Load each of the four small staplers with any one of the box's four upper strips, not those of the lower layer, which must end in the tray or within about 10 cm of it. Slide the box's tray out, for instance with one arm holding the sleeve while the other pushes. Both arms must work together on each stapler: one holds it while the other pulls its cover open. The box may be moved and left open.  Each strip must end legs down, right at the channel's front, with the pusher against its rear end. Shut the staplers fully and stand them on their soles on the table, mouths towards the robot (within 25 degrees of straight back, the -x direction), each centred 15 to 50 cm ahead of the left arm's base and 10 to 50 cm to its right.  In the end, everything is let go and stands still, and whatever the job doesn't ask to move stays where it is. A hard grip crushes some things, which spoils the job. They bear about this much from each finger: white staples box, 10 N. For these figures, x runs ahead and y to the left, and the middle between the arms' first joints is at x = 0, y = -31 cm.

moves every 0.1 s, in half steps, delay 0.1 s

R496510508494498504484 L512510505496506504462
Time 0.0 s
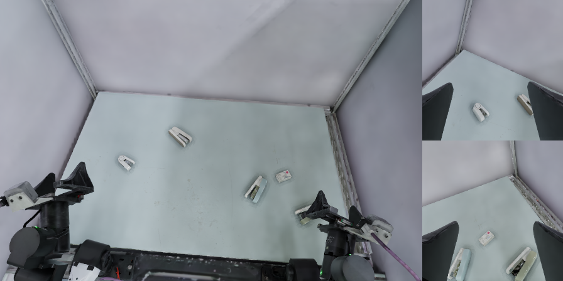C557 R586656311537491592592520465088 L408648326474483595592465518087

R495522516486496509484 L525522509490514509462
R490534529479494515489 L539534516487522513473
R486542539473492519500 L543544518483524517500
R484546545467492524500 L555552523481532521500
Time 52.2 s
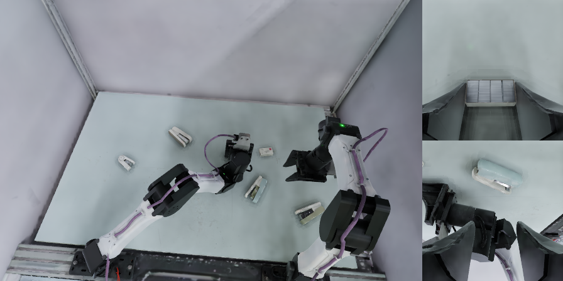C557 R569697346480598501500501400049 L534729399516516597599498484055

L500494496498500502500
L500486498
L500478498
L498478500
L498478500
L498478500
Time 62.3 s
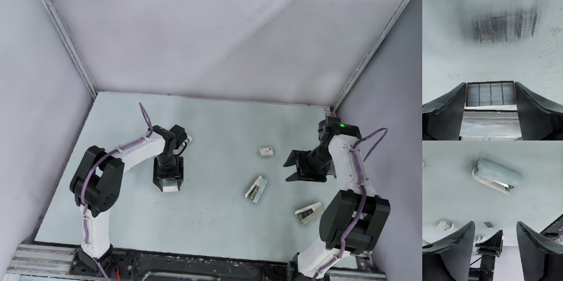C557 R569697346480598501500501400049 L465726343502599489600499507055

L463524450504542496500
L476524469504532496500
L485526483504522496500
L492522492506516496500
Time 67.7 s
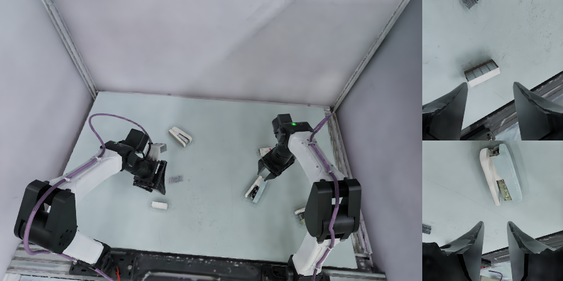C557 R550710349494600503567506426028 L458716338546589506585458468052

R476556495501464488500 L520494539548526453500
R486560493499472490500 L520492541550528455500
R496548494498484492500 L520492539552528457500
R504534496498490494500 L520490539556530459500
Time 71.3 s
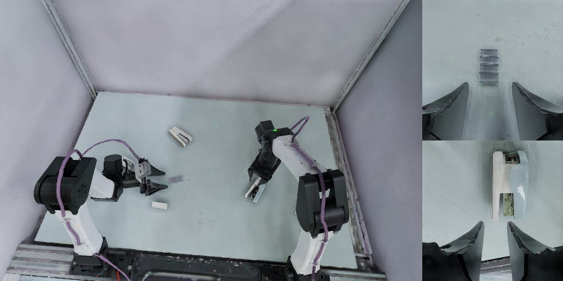C557 R546719348499600502581502442028 L462727354595521525525502403050

hold
hold
R494516498502504500500 L510504505496500500500
R488530497502506500500 L519504509498502500500
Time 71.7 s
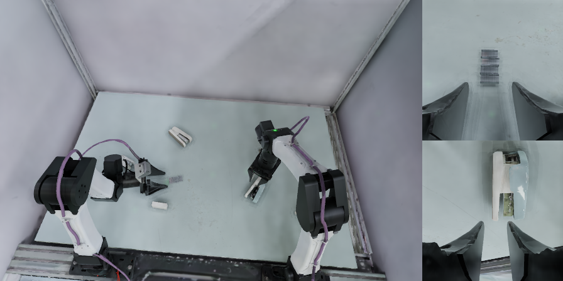C557 R546719348499600502581502442028 L462727354595520525525502403050

R488532497502506500500 L519504511
R488530495 L521502515502504502500
R490526499502504500500 L521498519504504502500
R494530498 L519500521506504502500
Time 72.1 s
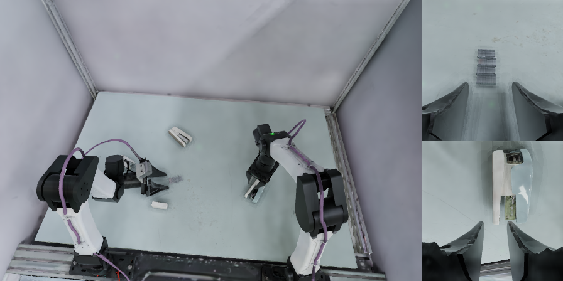C557 R545723347499600501581502441028 L463728354595520523524499403050

R496528500 L515506517506502502500
R498526502 L513506513
R498526502 L511504513506502502500
R498530500 L513504513506502504500
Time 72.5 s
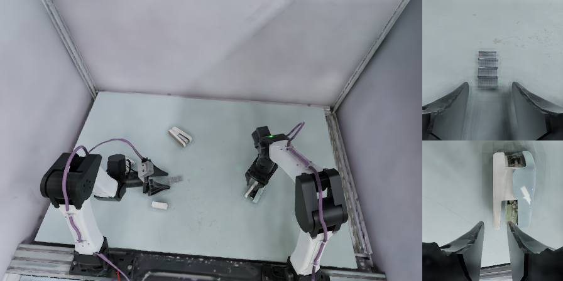C557 R544725347499600502580502440028 L464729354595520522523499403050

R500528498 L513506513
R500530494496502498500 L513508513504502504500
R500528494 L511508513
R500524496 L509508514
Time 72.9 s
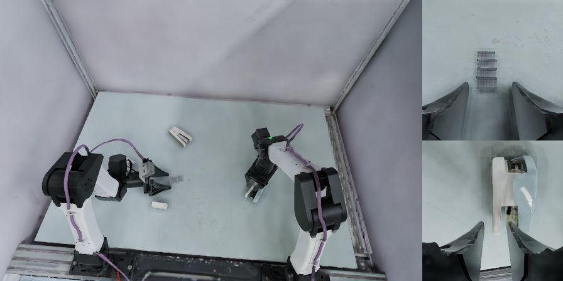C557 R544727346499600502580502440028 L465730354596520522522499402050

R500520496 L509508512
R500516498 L509508510
R500514498 L509508510
R500514496 L509508510
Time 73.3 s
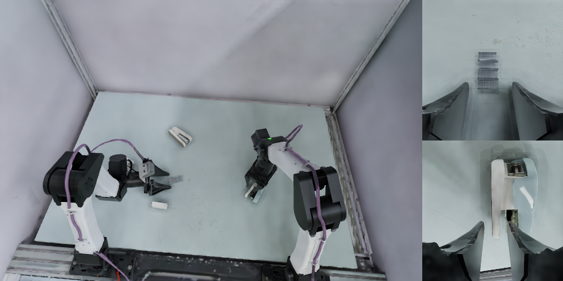C557 R544728346499600502580502440028 L465730354596520521522500402050

R500512496 L509506510
R500512496 L507506510
R500512496 L502508508
R500512496 L498508504
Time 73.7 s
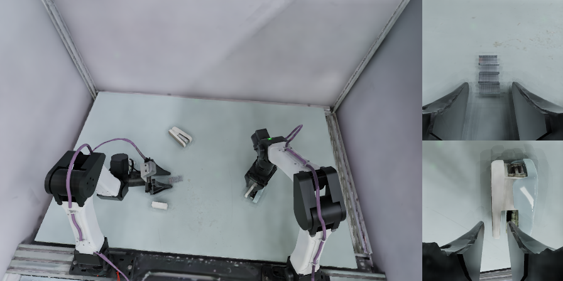C557 R544728346499600502580502440028 L466730355596520521521501402050

R500512496 L496508502
R500512496 L496508502
R500512496 L496506502
R500512496 L496506500
R500512496 L496506500
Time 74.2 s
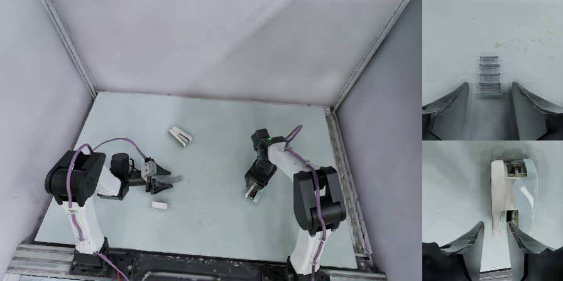C557 R544728346499600502580502440028 L467730355596520521521501402050

R500512496 L496506500
R500512496 L496506500
R500512496 L496506500
R500512496 L498506500
R500512496 L496506500
R500512496 L498504500
R498514496 L500502500
R498516494 L500502500498498502460
R498516492 L500504500498498502460
R498516492 L498502504498496502461
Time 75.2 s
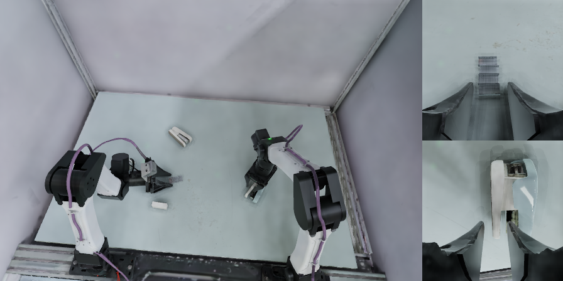C557 R544728346499600502580502440028 L467730355596520520520501402031

R498516492 L496502504498496502477
R498516492496500498473 L496502504498496502477
R498516492496500498472 L496502504498496502477
R496516494498498500482 L496502504
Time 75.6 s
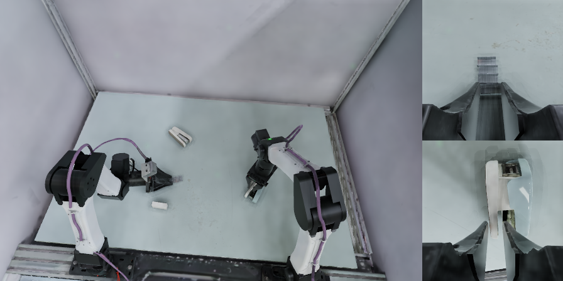C557 R544728346499600501580501440014 L467730355596520519520501402024

R498516496498498500492 L496502504
R498516496498498500492 L496502504
R498514496498498500492 L496502504
R498514496 L496502504
R498516496 L496502504
R498514496 L494498500
R498514496 L492494496494496502490
R498514496 L492488496494498502490
R498514496 L490480497494498502490
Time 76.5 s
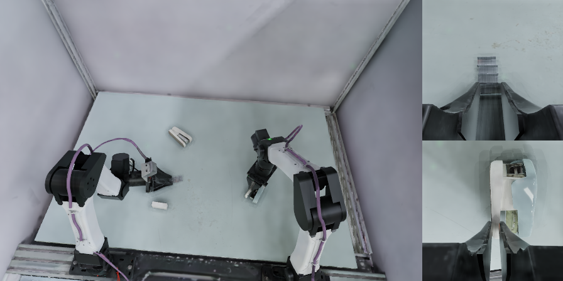C557 R544728346499600502580502440009 L467730355596520519520501402024

R499502488494498498492 L490472499498498500490
R501490482492498498492 L490464503502498498490
R501484486494498498492 L492464502
R499480488 L494464504506500494490
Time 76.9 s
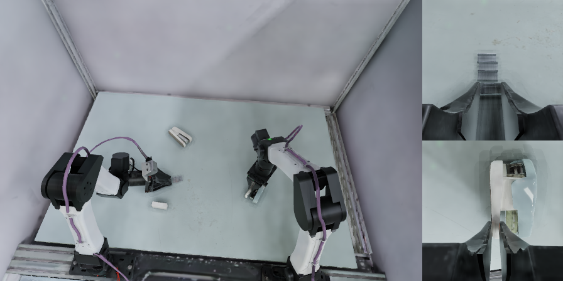C557 R544728346499600502580502440009 L466730355595524521522499402024

R500476494498498500492 L496464504508502494490
R498470498 L496464504508502494490
R498468502 L496464504508502494490
R500468504 L496464504508502492490
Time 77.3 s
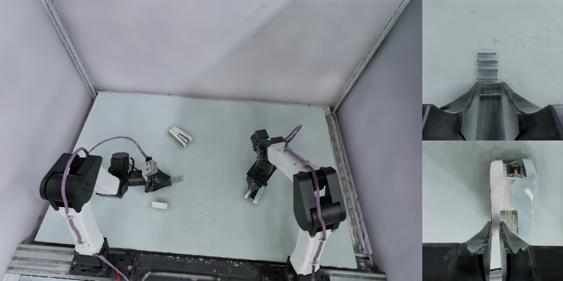C557 R544728345500600500580500440009 L466730355595525521522498403024

R498470508 L498468504508502492490
R499470510 L502476500506504494490
R499472510 L506482496504506494490
R497472512 L506488494502506494490
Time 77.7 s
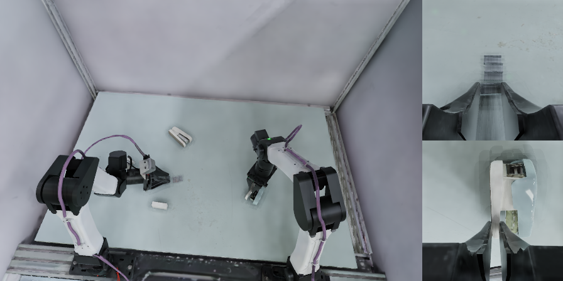C557 R544728344500600499580499440009 L465727356595523523523501403024

R499474510 L504492494
R498482506 L502498496
R500488500
R500492498
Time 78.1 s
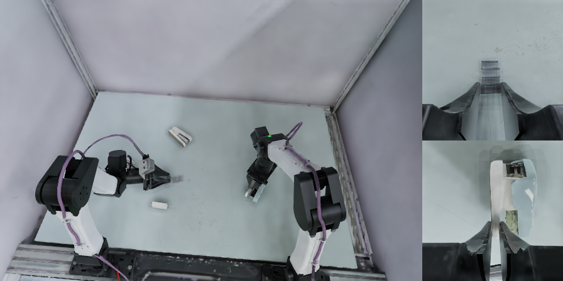C557 R544725346500600500580500440009 L466725355596521521521501402024

R500492500 L500504500
R500492504 L500506500
R498492504 L500506500
R498494504 L500506500
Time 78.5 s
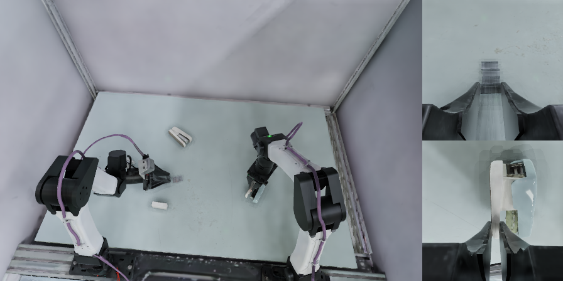C557 R544725345500600499580500440009 L466725355596520521521501402024

R500496504 L500506498
R500498502 L500506498
L500506498
L500506498
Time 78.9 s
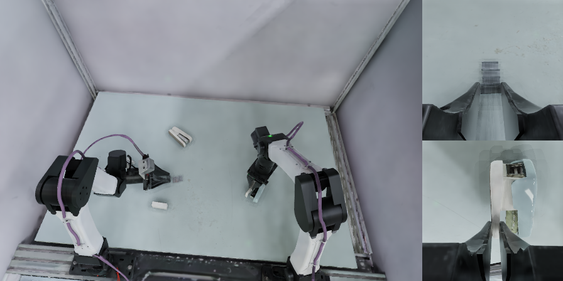C557 R544724345500600500580500440009 L466725355596520521521501402024

L500506498
R500488498502496500492 L496502494492496504490
R502474494500494498492 L493498490484496505490
R494470500508484498492 L483492491476488509490
R488472509514474495492 L474482495475482513490
R478482509518464493492 L458470504473474519490
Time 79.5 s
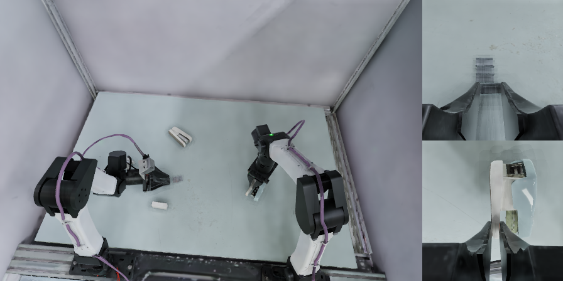C557 R544721346499600503582502443009 L465725354595523521522495403024

R474488509520458491492 L448470505469468524490
R473492513523454489492 L440466509467464526490
R471494518527450489492 L435462514465462528490
R471496518529450488492 L427464518466462532490
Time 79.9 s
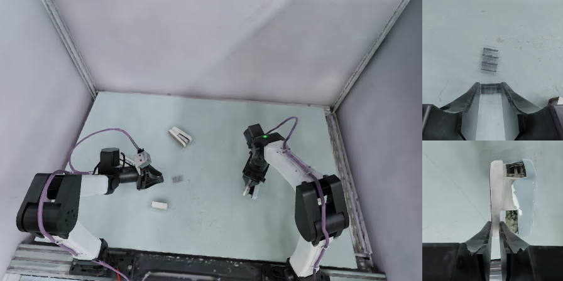C557 R539718346499599510592505461009 L458720354589534530536487408024

R471500514527450487492 L423466518466462534490
R472506509527450485492 L419476516466462534490
R473508511527450485492 L417484512464464536490
R471506512529450484492 L415492513464464536490
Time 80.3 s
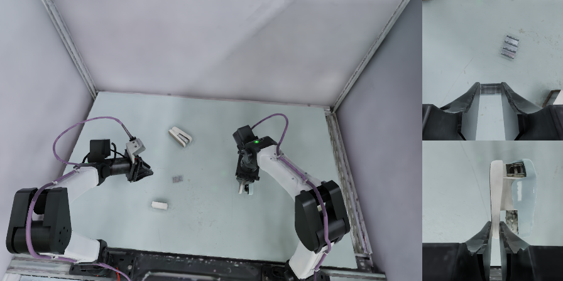C557 R533716347498597522599506486009 L448714359577550539554482418024

R469504516531452484492 L415494513464466538490
R467502518533452484492 L412502511464468538490
R465500520535452486492 L410512509460470538490
R465500520535454486492 L408520507456472538490
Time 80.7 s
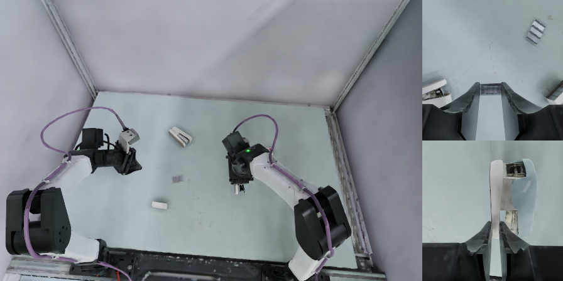C557 R527715347495595532599501512009 L437713363561567542569481430023

R463498522537454486492 L408522505456474538490
R461496524539456486492 L408522503456476540490
R459496524539456486492 L408520499456478540490
R457494524541456486492 L406520499454480543490
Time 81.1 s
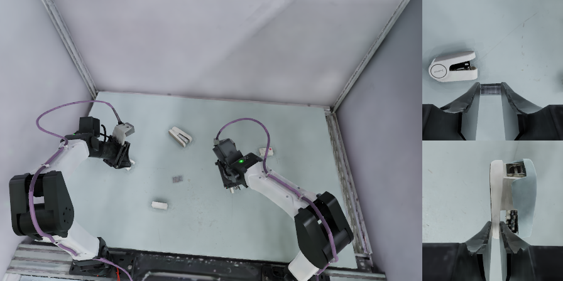C557 R521715347490590543593493535009 L425716366545583535579481442023

R455492526543458486492 L406518497452482543490
R453488527543458486492 L404516495452486543490
R451486527545460488492 L403514491450488543490
R451484525545462488492 L405514491452490543490
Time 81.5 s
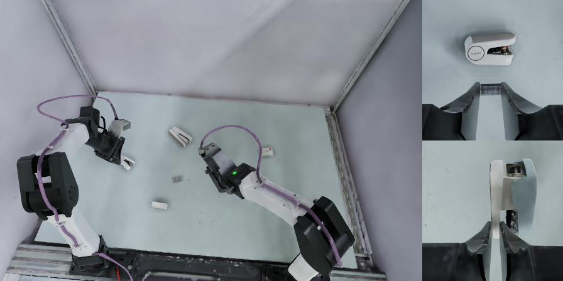C557 R514714347484584552582482554009 L412720370527594520587486452023

R451486523545464488492 L405512493452492543490
R451486521546464490492 L410512497454496541490
R451486519546466490492 L410512503454496539490
R449484519548468489492 L412520507458498536490
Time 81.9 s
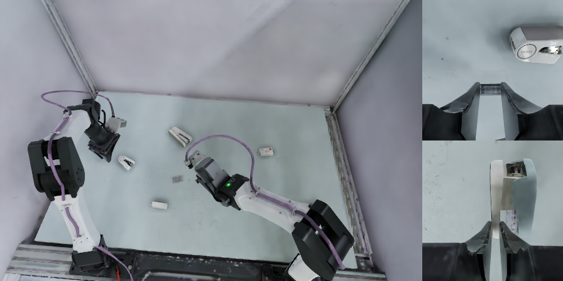C557 R507714346477577560567468567009 L400725374509600503590493457023

R445478521550468491492 L416528506460500534490
R457478522542478496492 L439518491467500526490
R457476524544480496492 L461514484477500517490
R455474526548480495492 L477508483487502511490
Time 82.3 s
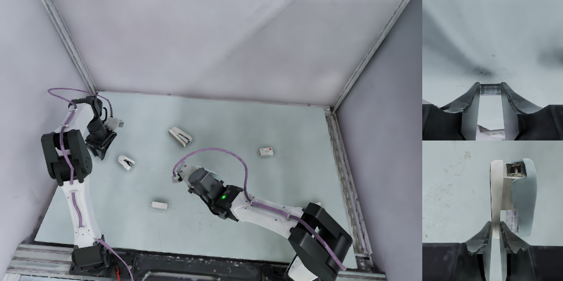C557 R500713346469569566552454572009 L390732379497599490591499459023

R445474523554476493492 L483502489492502508490
R437474519556474491492 L487508491494500506490
R435476520557476489492 L487512489492502506490
R437478519559478489492 L489516485492502504490
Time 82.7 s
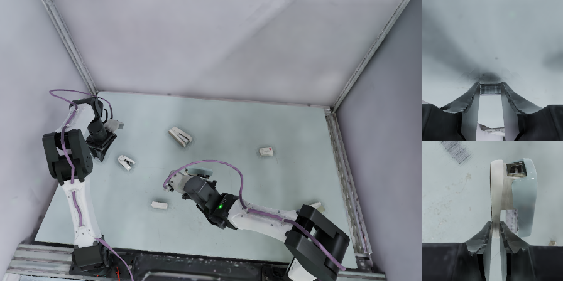C557 R492709346461556573538438568009 L390733379495599489591499459023

R439478517561482489492 L489514481490500505490
R441474515563484489492 L489510481490500505490
R439468515566488490492 L489508481490502505490
R441464511566492490492 L489508481490502505490
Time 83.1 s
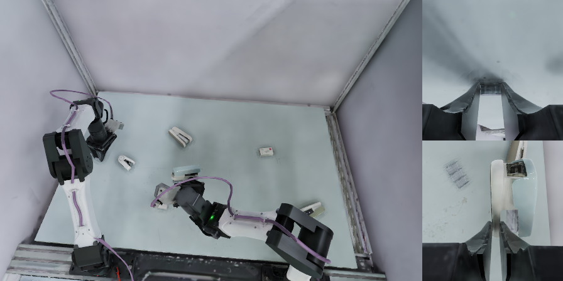C557 R483708347455542579522420556009 L389734379495599489591500459023

R442470507564496491492 L489508483490500505490
R444474505560498491492 L491508480490500505490
R438476503556500491492 L491508482490500505490
R436472503554502495492 L493508484492500502490
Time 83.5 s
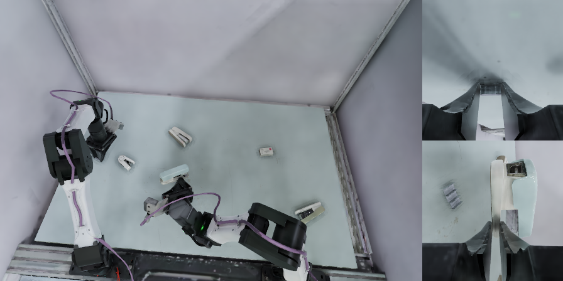C557 R474709346452528583507407535009 L389734379494599488591500459023

R450464505542504502492 L495508486492500502490
R460466504538506504492 L497508490
R470470504532508504492 L500508492
R468476504528510506492 L502508496
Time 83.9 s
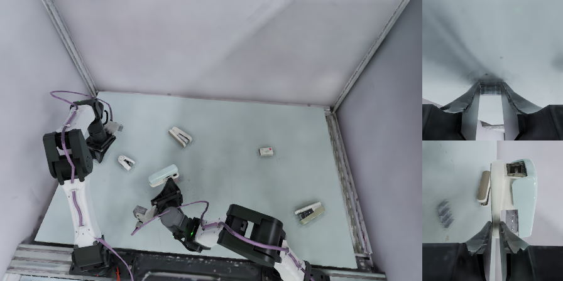C557 R465708346450516585499402518009 L388734377492599485591501459023

R472486500524508505492 L502506500
R484490499518508507492 L504506502
R490492499515506509492 L504506502
R492492500513506509492 L504506502
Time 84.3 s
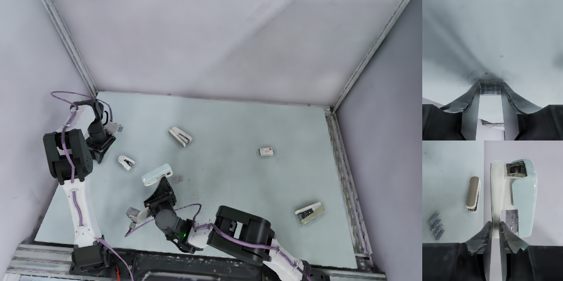C557 R460707346451510587496400509009 L388734376491598484591501459023

R488494499513506511492 L504506502
R484498497513506509492 L504506502
R482500495513506509492 L504506502
R490500495509506510492 L504506502
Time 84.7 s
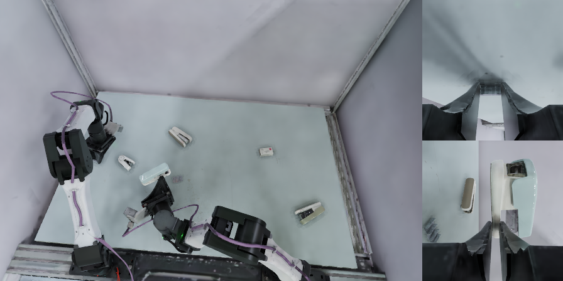C557 R458706346452507588495400505009 L388734376491598484591501459023

R496498496507504512492 L504506502
R502498498505504512492 L504506502
R504498500505504514492 L504506502
R504498500505504514492 L504506502
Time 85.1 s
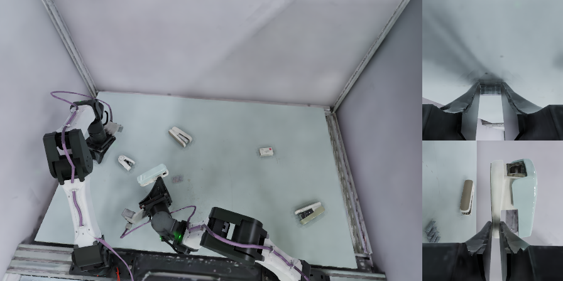C557 R457706346452506588493400503009 L388734376491598484591501459023

R504498500505504514492 L504506502
R502500500503504512492 L504506502
R502496498503502510492 L504506502
R500490498502502508492 L504506502
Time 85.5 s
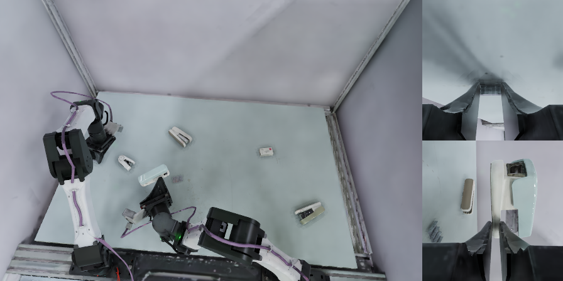C557 R457708346454504589496400502009 L388734376491598484591501459023

R498488498502500508492 L504506502
R498494498 L504506502
L504506502
R500504500 L504506502
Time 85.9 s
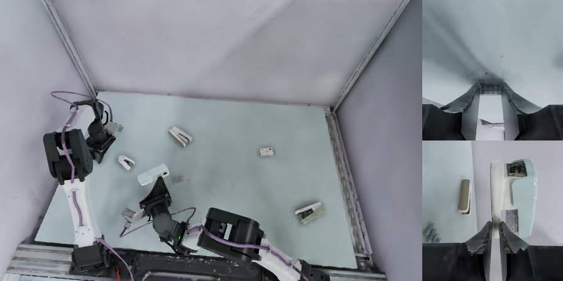C557 R457705346454500589500400500009 L388734376491598484591501459023

R500506500 L504506502
R500506500 L504506502
R500506500 L502504502
R500506500 L500502502
R500506500
R500506500
R500506500 L502502502502500498527
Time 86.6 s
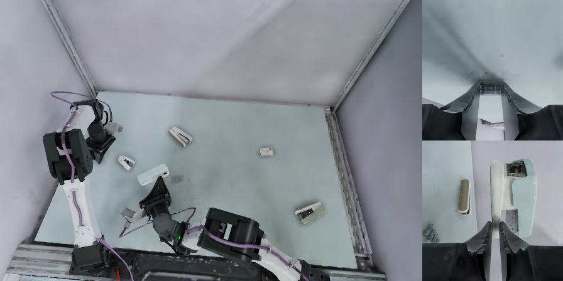C557 R457705346454500589501400500009 L388734376491598484591501459023

R500506500 L502502504502500498527
R500506500 L502502504502500498525
R500504500 L508502504
L510502503
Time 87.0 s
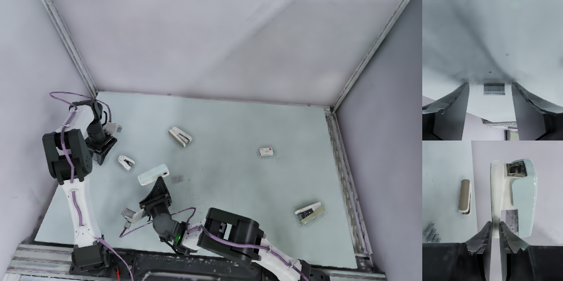C557 R457706346454500589500400501009 L386734376491598484591502459049

L510502503
L510500503
L510494499
L512488495498500494500
L512476491498500494500
L511462489496500494500
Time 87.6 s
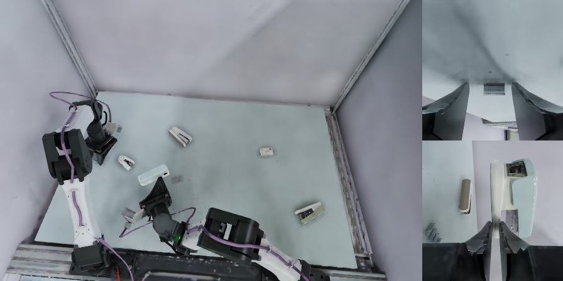C557 R457706346454501589499400501009 L387734376491598484591501459049

L510448491
L506434496
L502424506504500500500
L501416514510500501500
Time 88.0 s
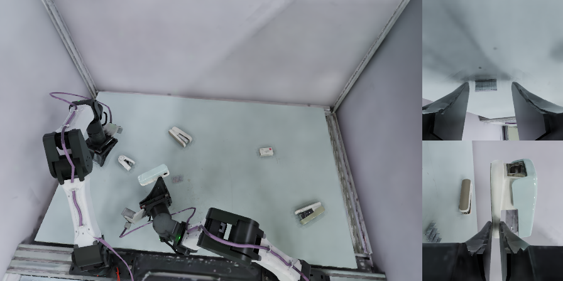C557 R457706346454501589499400501009 L388733374495598480591497459049

L517414513516504501500
L535412510520506501500
L558406501524510501500
L578394498530514500500
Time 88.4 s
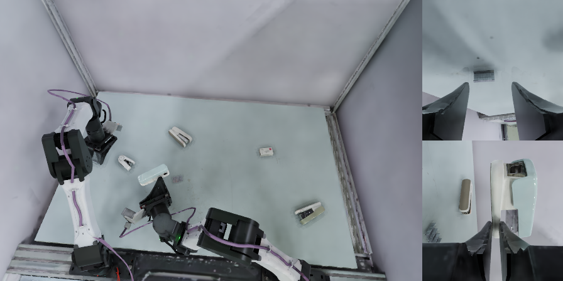C557 R457706346454501589499400501009 L390730374496598480591495459049

L572396506532514500500
L575396508532516500500
L570404502530514498500
L573410488524514497500
